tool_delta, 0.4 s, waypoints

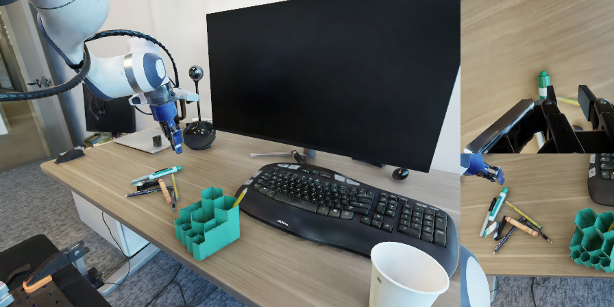R -190 293 769, 14 98 14, 53 4 -85, 31. Camera 388, -2 38 92, 100 4 0

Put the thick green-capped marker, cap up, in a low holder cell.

R495477547507486493499
